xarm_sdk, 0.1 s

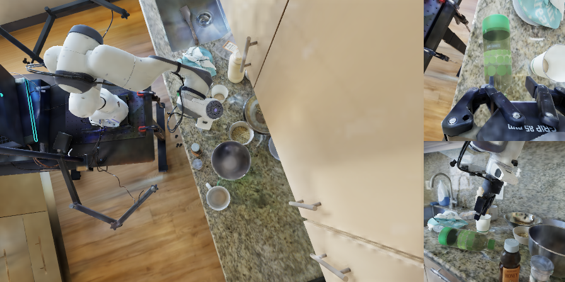R 486 -94 160, -16 34 -93, 91 41 0, 60. Camera 505 -485 1372, 1 18 -98, 99 -12 -1
arm.set_servo_cartesian([486.2, -93.9, 160.5, -179.7, -22.0, 114.3])
arm.set_gripper_position(567)

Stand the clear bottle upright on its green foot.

arm.set_servo_cartesian([507.5, -130.5, 151.3, -179.4, -21.6, 116.6])
arm.set_gripper_position(563)
